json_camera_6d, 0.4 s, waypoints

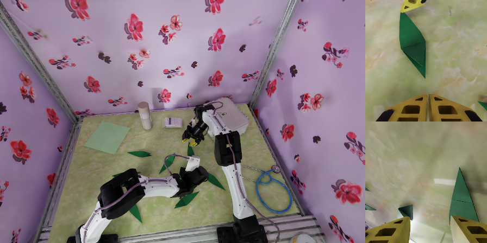R 26 120 1017, -52 70 50, 86 42 30, 35. L 49 236 932, 17 -21 96, 97 21 -12, 0. Camera 902, 0 -64 -77
{"right": {"position": [0.026, 0.120, 1.017], "rotation": [-0.002, -0.584, 0.811, 0.857, 0.418, 0.303], "gripper": 0.035}, "left": {"position": [0.049, 0.236, 0.932], "rotation": [0.172, -0.955, -0.243, 0.971, 0.207, -0.122], "gripper": 0.000}}

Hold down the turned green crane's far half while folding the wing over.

{"right": {"position": [0.030, 0.136, 1.033], "rotation": [0.011, -0.549, 0.836, 0.863, 0.428, 0.269], "gripper": 0.035}, "left": {"position": [0.052, 0.231, 0.947], "rotation": [0.166, -0.952, -0.259, 0.967, 0.208, -0.145], "gripper": 0.000}}
